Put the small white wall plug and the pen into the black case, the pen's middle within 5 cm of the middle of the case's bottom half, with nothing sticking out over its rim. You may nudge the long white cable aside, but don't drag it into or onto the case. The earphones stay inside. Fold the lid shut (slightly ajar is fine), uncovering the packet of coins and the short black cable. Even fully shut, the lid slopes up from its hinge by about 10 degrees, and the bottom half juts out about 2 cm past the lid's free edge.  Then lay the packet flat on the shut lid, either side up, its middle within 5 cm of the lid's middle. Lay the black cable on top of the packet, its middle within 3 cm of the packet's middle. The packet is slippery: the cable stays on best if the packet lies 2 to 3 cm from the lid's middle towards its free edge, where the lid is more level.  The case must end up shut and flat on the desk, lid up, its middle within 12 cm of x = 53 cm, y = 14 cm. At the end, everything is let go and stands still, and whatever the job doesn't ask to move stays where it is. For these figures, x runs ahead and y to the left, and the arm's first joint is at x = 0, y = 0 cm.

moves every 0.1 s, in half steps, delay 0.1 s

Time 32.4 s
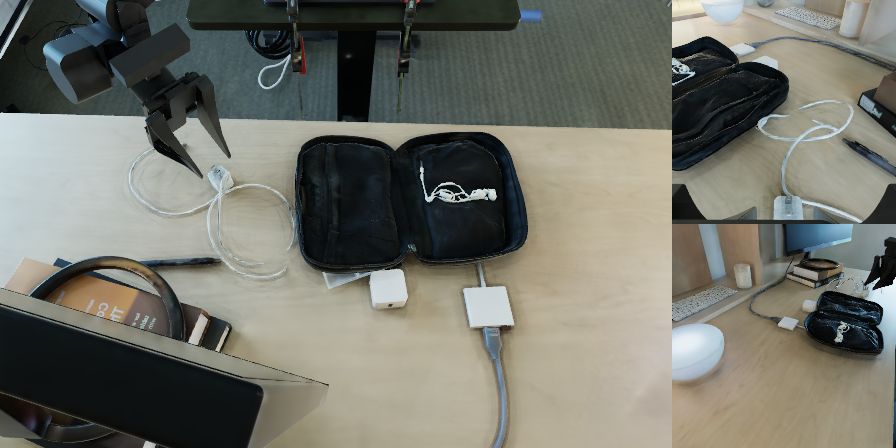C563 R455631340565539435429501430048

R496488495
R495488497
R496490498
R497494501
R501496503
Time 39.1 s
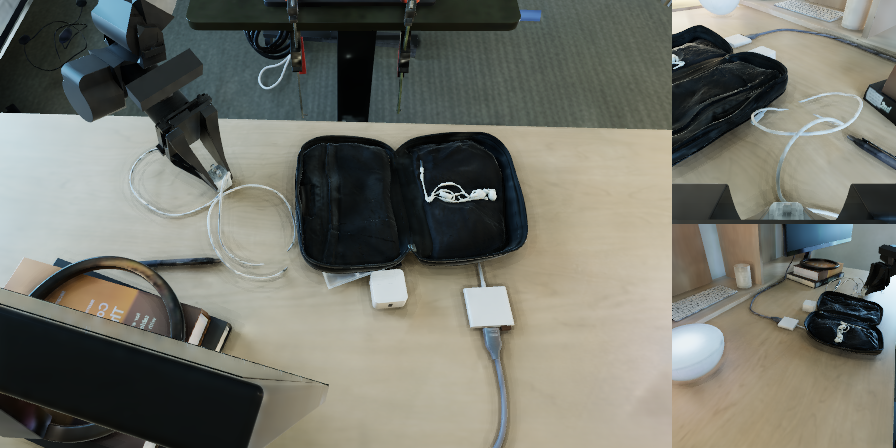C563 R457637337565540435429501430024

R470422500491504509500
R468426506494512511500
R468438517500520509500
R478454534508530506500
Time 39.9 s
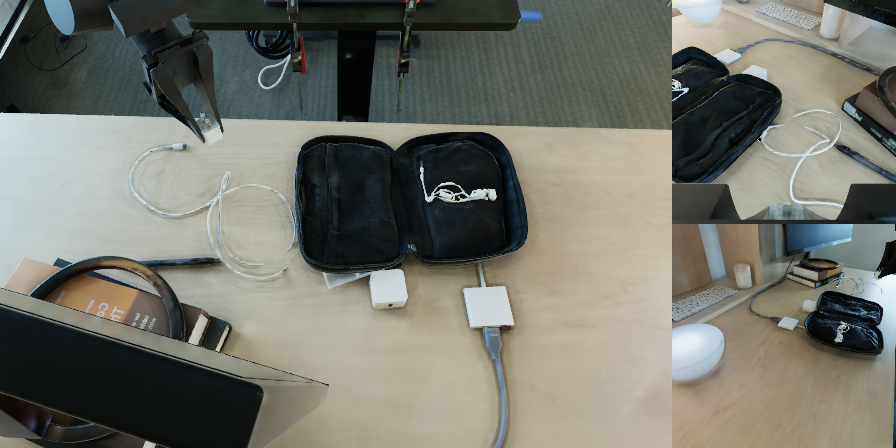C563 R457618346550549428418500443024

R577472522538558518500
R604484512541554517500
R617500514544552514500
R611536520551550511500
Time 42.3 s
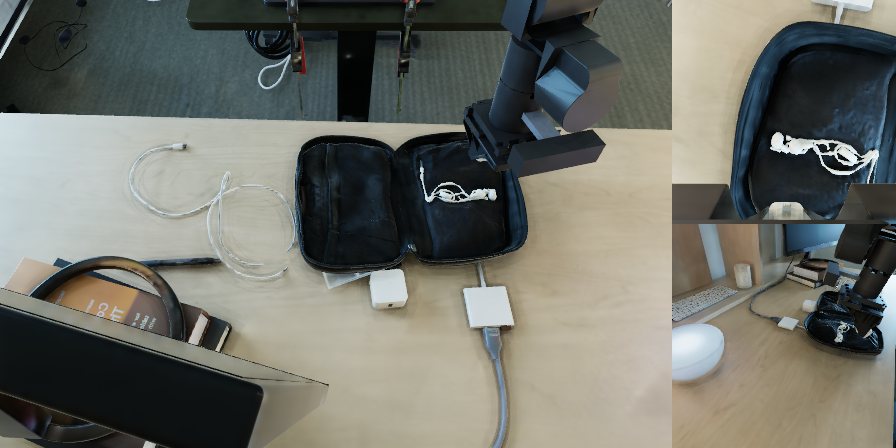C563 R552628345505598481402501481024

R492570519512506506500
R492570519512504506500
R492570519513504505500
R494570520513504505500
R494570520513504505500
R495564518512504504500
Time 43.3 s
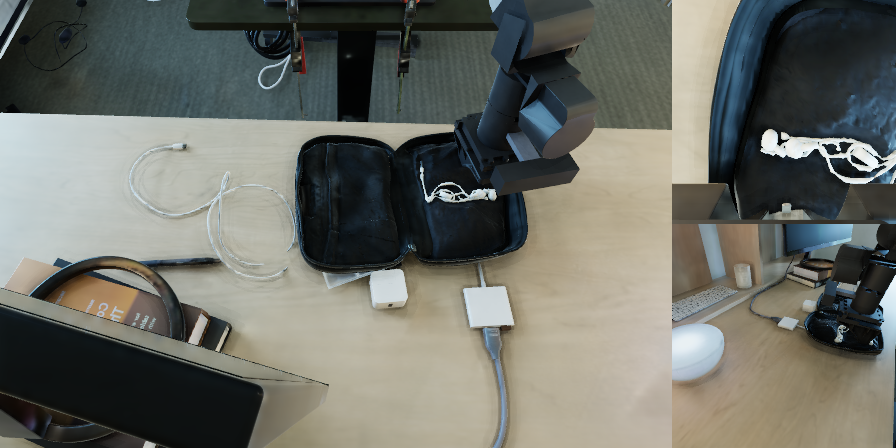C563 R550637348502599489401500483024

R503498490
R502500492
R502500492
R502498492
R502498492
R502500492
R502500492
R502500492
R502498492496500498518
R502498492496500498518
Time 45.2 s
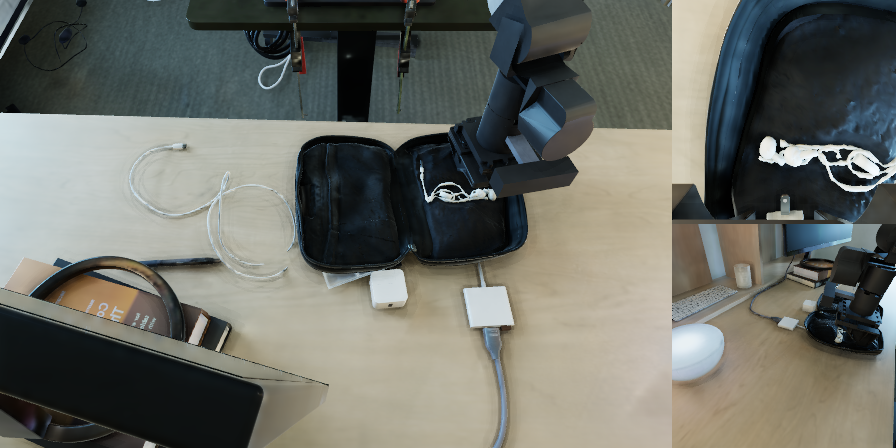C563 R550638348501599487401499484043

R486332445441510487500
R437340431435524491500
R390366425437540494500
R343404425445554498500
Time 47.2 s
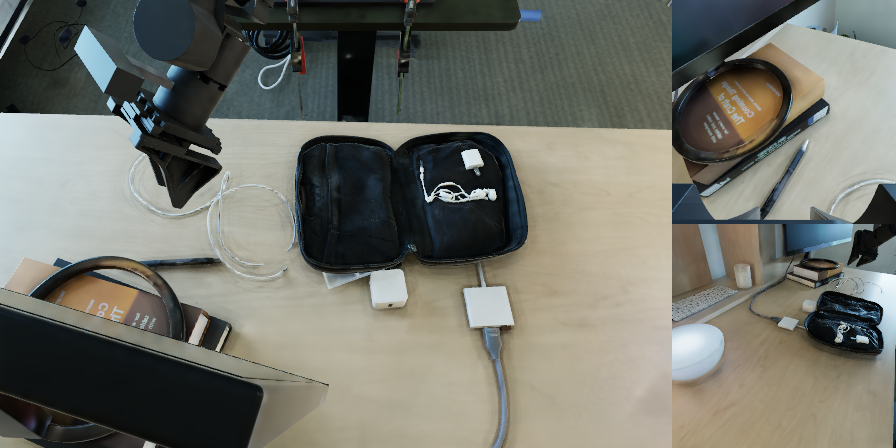C563 R447615317440558444444521580043

R465562450480510503500
R475546462485508503500
R477528466485506503500
R477500470485506503500
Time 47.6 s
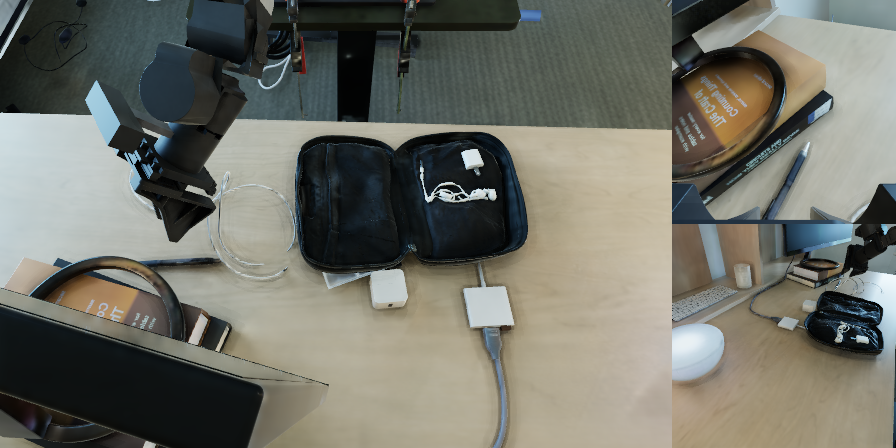C563 R444628313439557446447522582043

R476482472482506504500
R477478475482504504500
R480482478485504503500
R481486481487504504500
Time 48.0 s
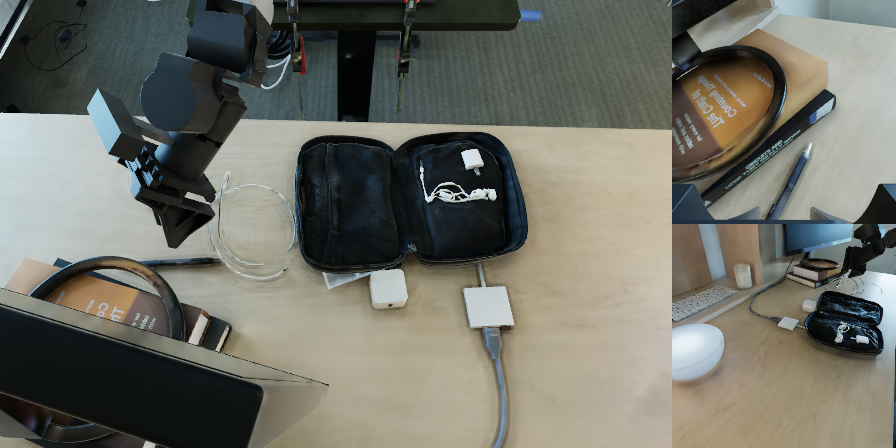C563 R444628312438556445448523582043

R483486480487504504500
R484488483487504502500
R488496489492504503500
R493502496
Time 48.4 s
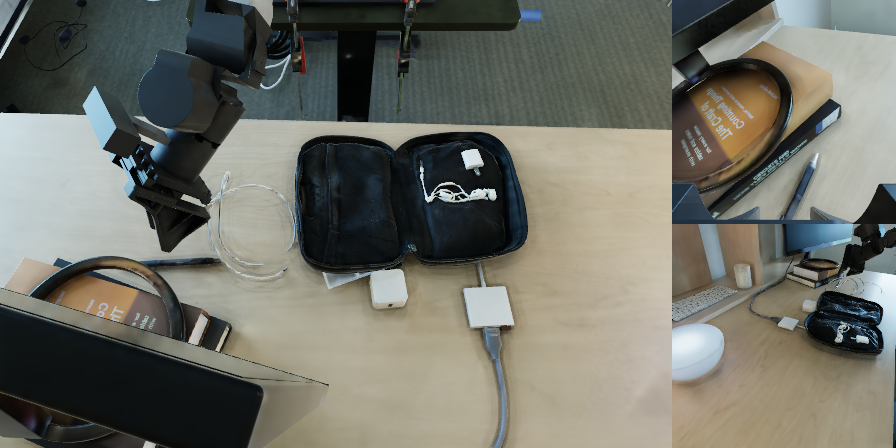C563 R443626309437552443448527581043

R495504502
R495504504
R496502503
R496502503
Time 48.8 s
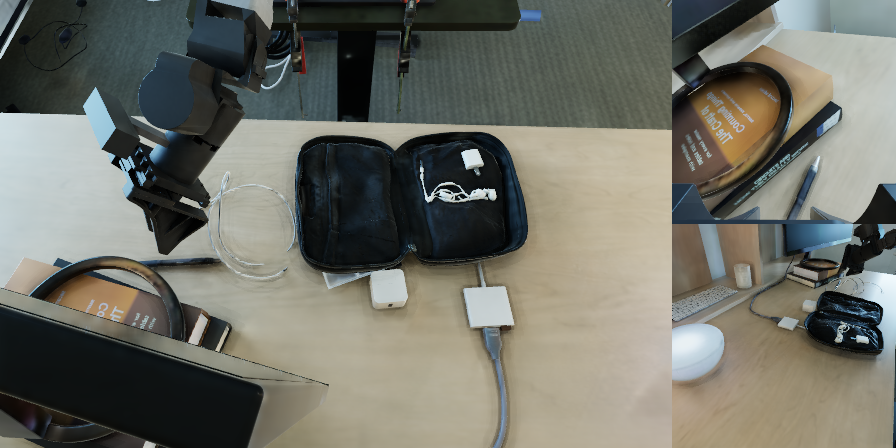C563 R442626309436551443449527581043

R498502504
R498502504
hold
R498502504
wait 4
R489514499501500498495
R479526498502502496495
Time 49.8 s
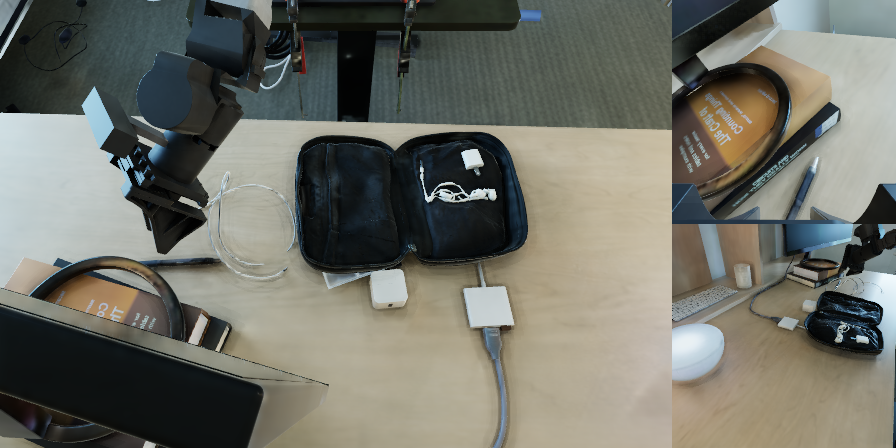C563 R442626309436551443449527582041

R467538494502504496500
R460548495502504496500
R468548497502504496500
R478546495
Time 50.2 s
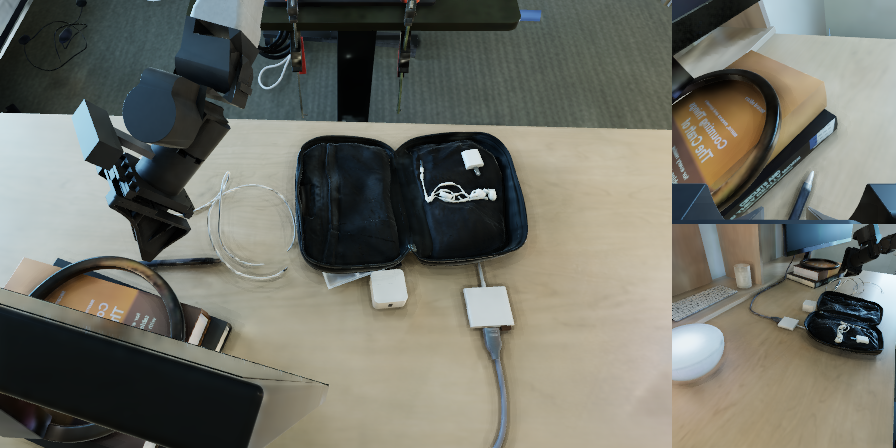C563 R435631307434549444451529583036

R493540496
R502532496
R508530502505498496500
R508528502505498496500
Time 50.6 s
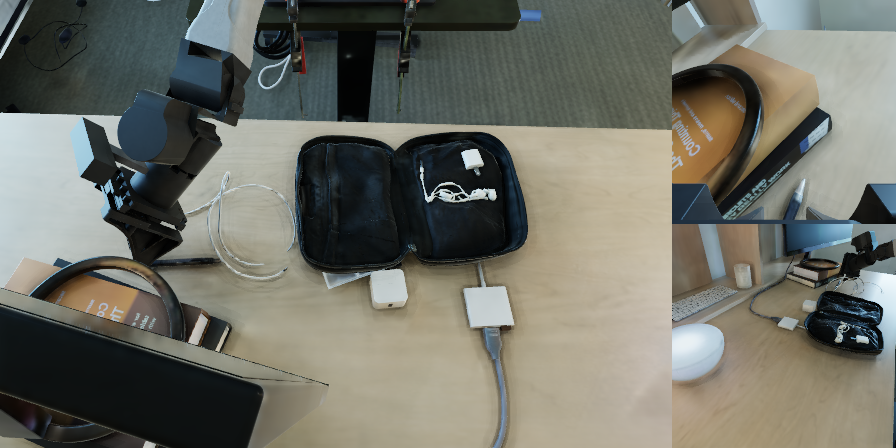C563 R432636306433549445453529583036

R508522502503498495500
R507514499
R507508499
R506506497
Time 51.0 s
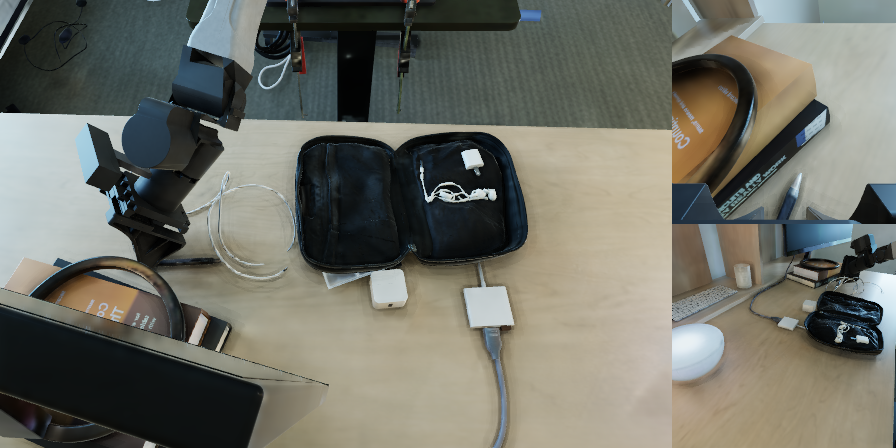C563 R432639307433550445453529584036

R507506499
R507506499
R507506499
R507506499
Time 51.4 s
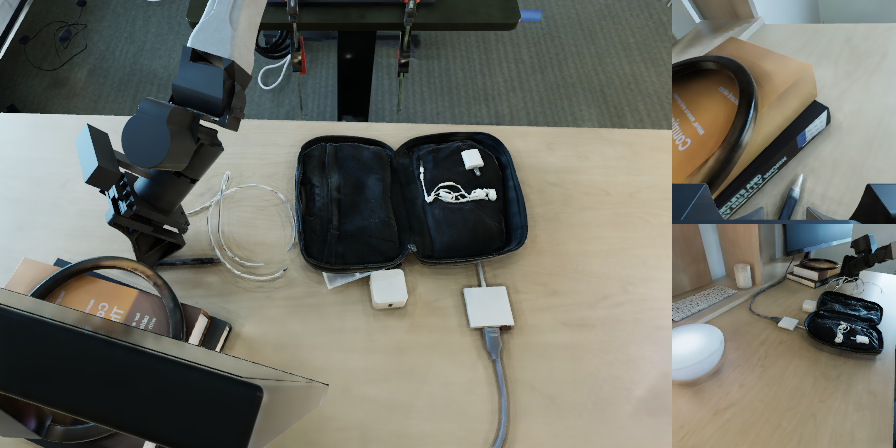C563 R432639307433550445453529584036

R506506501
R505506503
R505506503
R504506502
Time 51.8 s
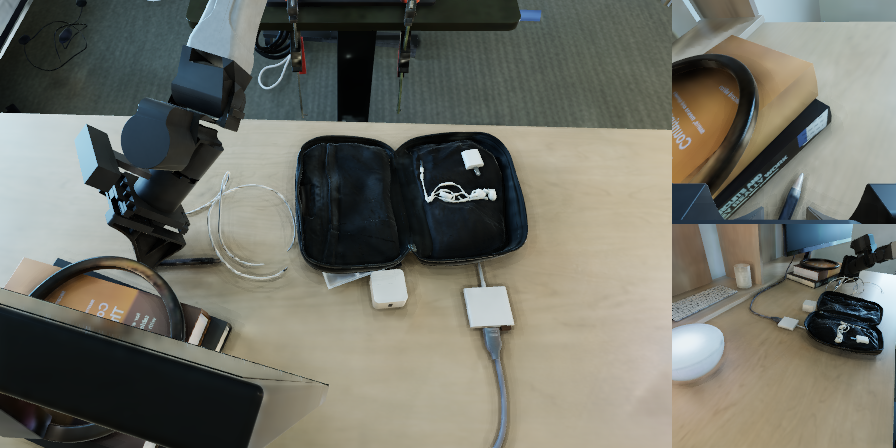C563 R432639306433550445453529583036

R504504502
R504504502
R504506502
R504504502
R504504502
R504504502
R504504502
R504504502
R504504502
R504514502
R504522502
R504522502503498499495
R504522502503498499495
R504522502503498499495
R502520501502500501492
R502520501502500501492
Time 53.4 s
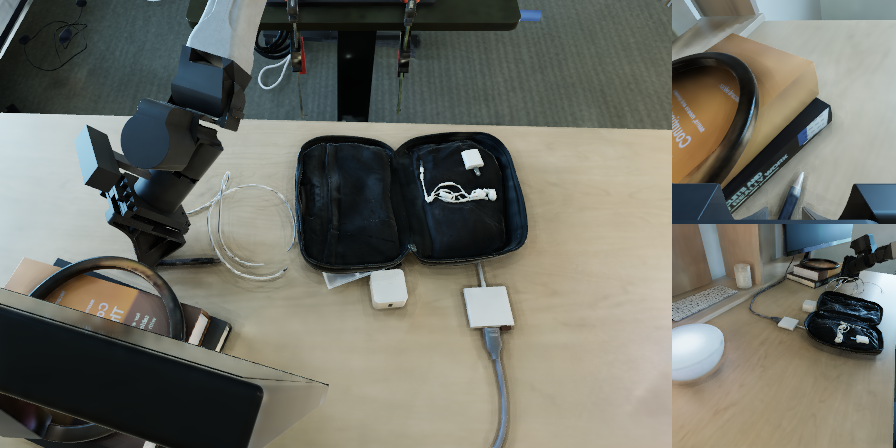C563 R433639307434551445453529583028

R502518501502500501492
R499516502502500501493
R498516504504502502492
R498514504504500502495
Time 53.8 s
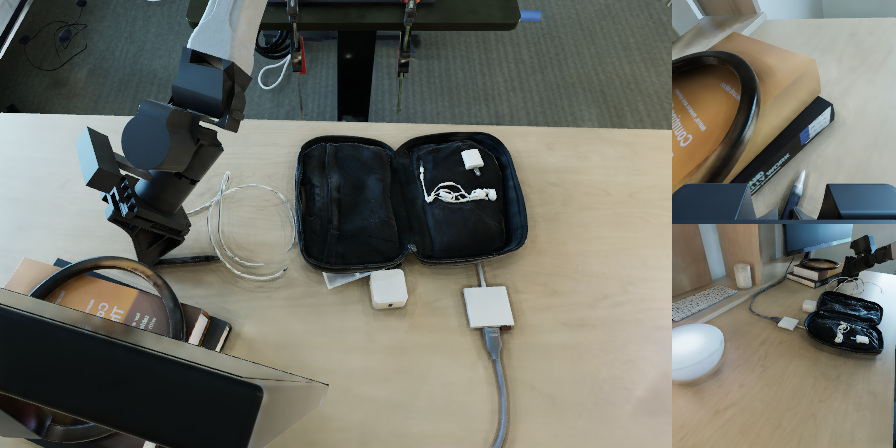C563 R433639306435551444453530583012

R499516506504500502495
R501516507504500500495
R501516507504500500495
R503516508504500500506
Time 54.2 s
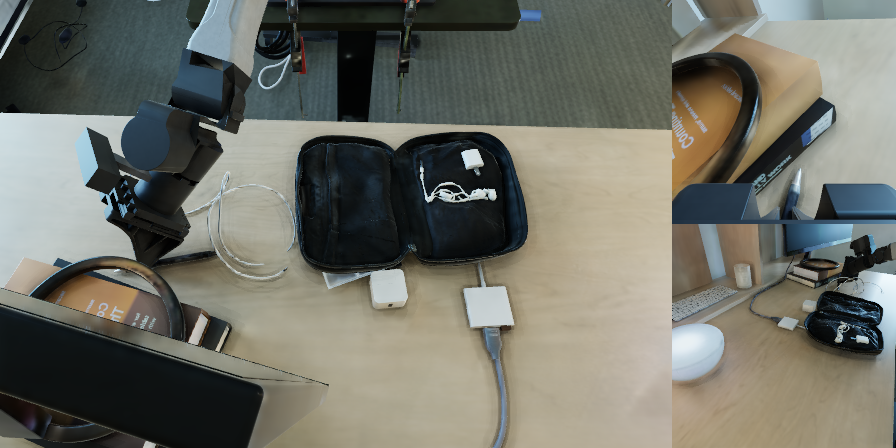C563 R433639305434550444453531582010

R503516508
R503510508
R503506508
R503506508
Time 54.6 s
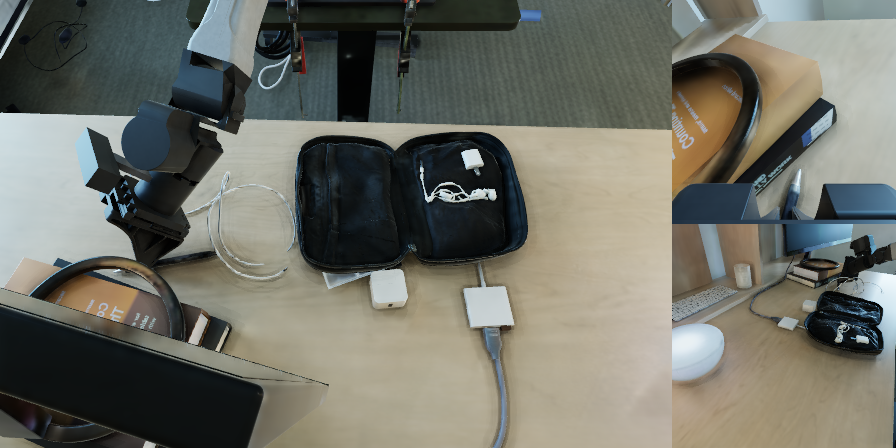C563 R433639305434550443452531582010

R503506508
R503506508
R503506508
R503506508
R503506508
R503506508
R503506508
R502506510
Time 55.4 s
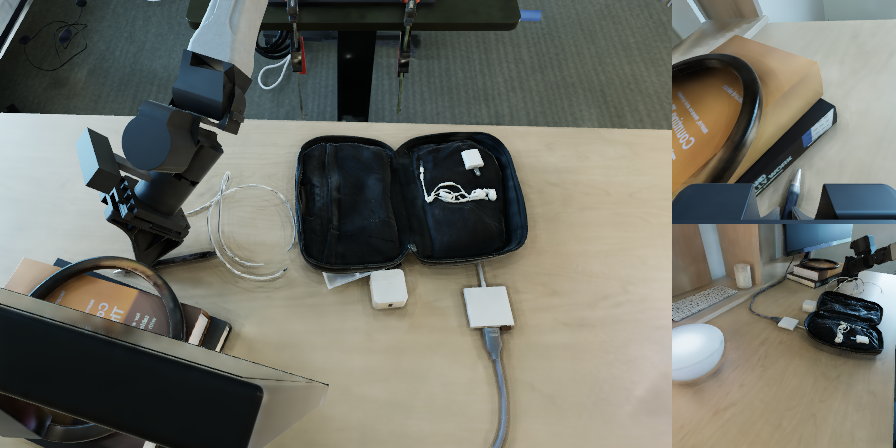C563 R433639305434549443452531582010

R503506508
R503506508
R503506508505500498500
R502506510505500498500
R502506510505500498490
R503506508505500498491
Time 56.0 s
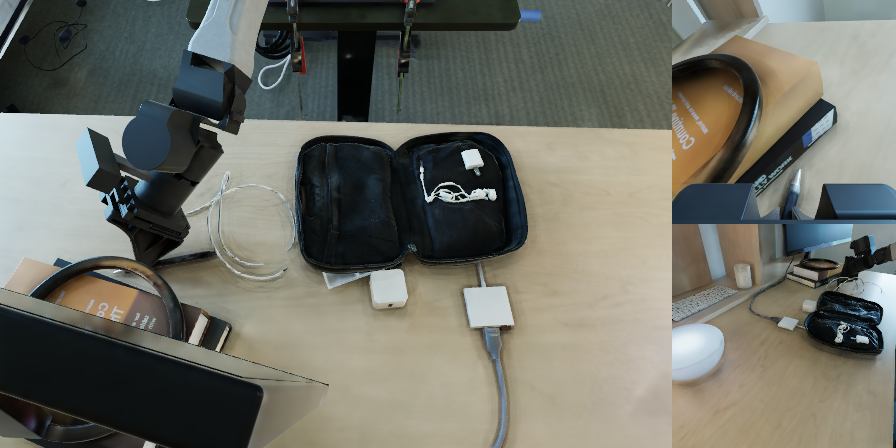C563 R433639305434549443452531582010

R504506509505500498491
R503506508505500498491
R502506510505500498491
R503506508507500499491
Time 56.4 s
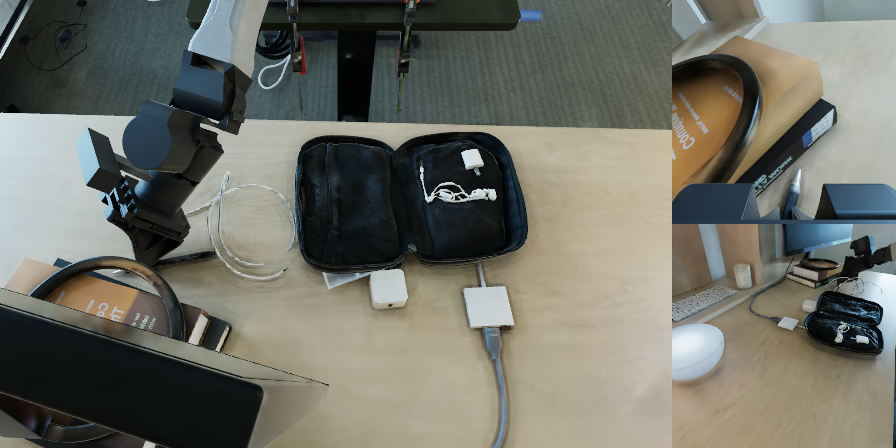C563 R433639305434549443452531582010

R503506508507500499491
R502506510507500499491
R502504510505500498491
R502506510507500499491
R502506510507500499491
R503506508507500499491
R503506508507500499491
R503506508507500499491
R502506510507500499491
R502506510507500499491
R502506510505500498491
R503506508505500498491
R500472504503500499491
R495436502499500502491
R490428506
R485420512499496502491
R483406511496486503491
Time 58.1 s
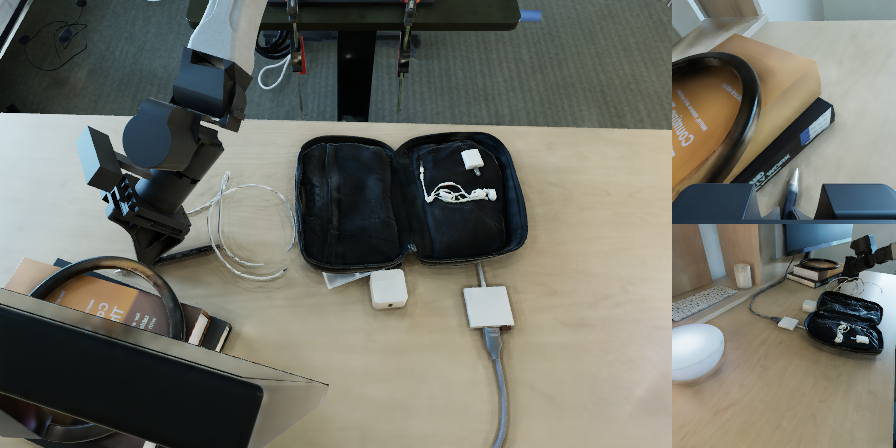C563 R433639307434550444452529583009

R477392509492478503492
R476368508488468505492
R474344502484460505493
R483314502478454507493
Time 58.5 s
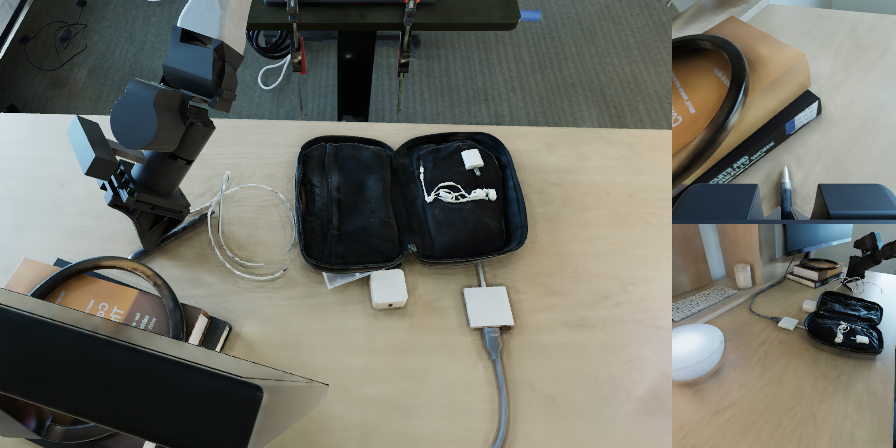C563 R433639314442558442445524580007

R490284497473450508493
R500254491468446513493
R504228479462444516493
R522228475460446524493
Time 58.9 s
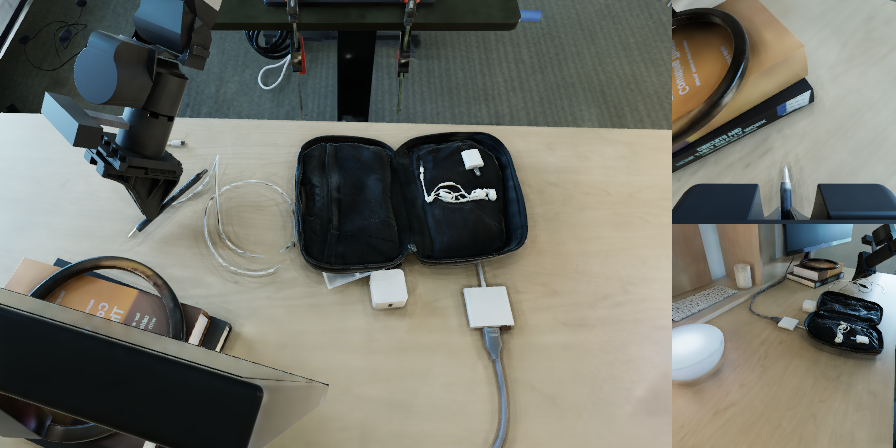C563 R434632323459565436430523568007

R539244477462452530493
R576292481468456531493
R599332480475458530493
R621358475478458529493
